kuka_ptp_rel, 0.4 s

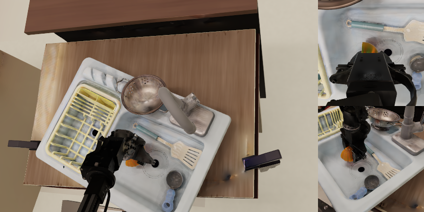R joints 4 -7 46 12 50 17, 217 31 58, 1 13 -99, -38 -92 -13, 28. Camera 138 -258 779, 24 31 -92, 4 -95 -31

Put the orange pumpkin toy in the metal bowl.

PTP_REL {A1 -0.33, A2 -4.88, A3 -3.94, A4 -0.38, A5 9.12, A6 1.55}
GRIP(0.0)
